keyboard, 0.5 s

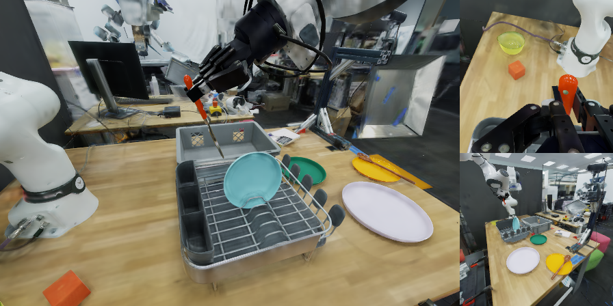R -62 85 330, -79 58 -20, -34 -14 93, 17. Camera 496, 1 54 84, 100 -2 0

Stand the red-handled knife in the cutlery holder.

> a50 f31 s16 k2 x17
